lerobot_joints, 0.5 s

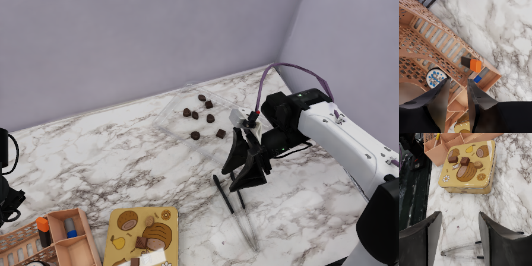R joints 1 106 89 -85 -75 -80, 310 -149 217, -6 97 -25, 92 -5 -39, 49. L joints -8 107 109 -77 -36 -50, 384 332 230, 29 55 -78, 76 -63 -16, 26. Camera 122 -9 765, 50 -18 -85, -33 -94 0
{"right_j1.pos": 0.7, "right_j2.pos": 106.4, "right_j3.pos": 88.8, "right_j4.pos": -85.1, "right_j5.pos": -74.8, "right_j6.pos": -79.7, "right_grip.pos": 57, "left_j1.pos": -8.5, "left_j2.pos": 106.8, "left_j3.pos": 109.5, "left_j4.pos": -76.8, "left_j5.pos": -35.5, "left_j6.pos": -49.9, "left_grip.pos": 30}

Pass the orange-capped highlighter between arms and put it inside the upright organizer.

{"right_j1.pos": 0.7, "right_j2.pos": 106.4, "right_j3.pos": 88.8, "right_j4.pos": -85.1, "right_j5.pos": -74.8, "right_j6.pos": -79.7, "right_grip.pos": 58, "left_j1.pos": -9.3, "left_j2.pos": 109.1, "left_j3.pos": 111.4, "left_j4.pos": -79.4, "left_j5.pos": -36.1, "left_j6.pos": -51.4, "left_grip.pos": 30}
